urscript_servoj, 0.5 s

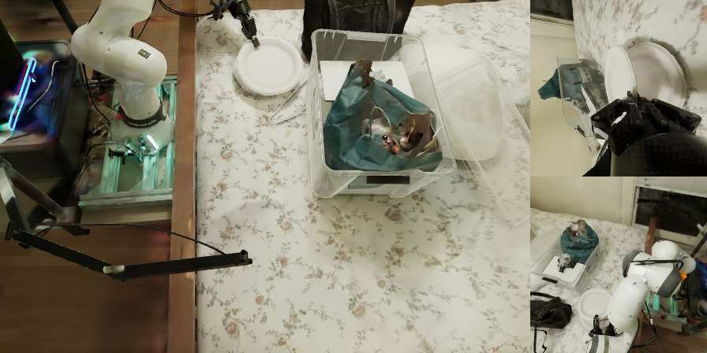R joints 60 45 4 -99 -44 97 68, 370 370 103, 36 -75 -56, -18 53 -83, 11. Camera 310 -715 1068, 4 46 -89, 100 -8 1
servoj([1.0485, 0.7878, 0.0724, -1.7234, -0.7630, 1.6956, 1.1894])
rq_move(224)

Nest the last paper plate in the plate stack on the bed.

servoj([1.0851, 0.9446, 0.0868, -1.4565, -0.7079, 1.5584, 1.1327])
rq_move(255)
